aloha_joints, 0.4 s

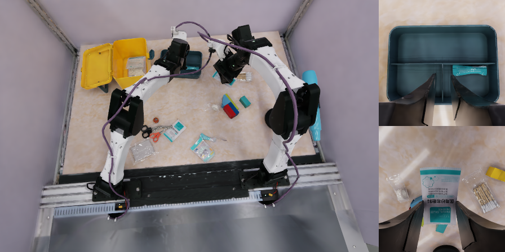R joints 11 114 99 -51 -17 -34, 439 -190 120, 32 37 -87, 75 -66 -1, 54. L joints -32 142 121 -16 -18 -13, 576 8 71, 80 -12 -58, -15 -99 0, 23. Camera -36 -3 840, 34 -1 -94, -8 -100 -2
[-0.554, 2.484, 2.112, -0.280, -0.321, -0.229, 0.24, 0.190, 1.985, 1.734, -0.899, -0.296, -0.594, 0.59]

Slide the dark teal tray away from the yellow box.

[-0.557, 2.526, 2.066, -0.211, -0.329, -0.233, 0.24, 0.190, 1.985, 1.734, -0.899, -0.296, -0.594, 0.15]
